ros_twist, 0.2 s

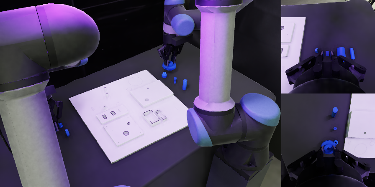R 512 -386 66, 0 0 -100, 8 100 0, 31. L 497 209 43, -47 6 -88, 13 99 0, 24. Camera -272 427 835, 59 -48 -65, -63 -77 0

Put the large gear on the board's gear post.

right_twist: {linear: {x: 0.066, y: 0.276, z: 0.004}, angular: {x: 0.00, y: 0.00, z: 0.00}}
right_gripper: {position: 0.000}
left_twist: {linear: {x: 0.000, y: 0.000, z: 0.000}, angular: {x: 0.00, y: 0.00, z: 0.00}}
left_gripper: {position: 0.024}
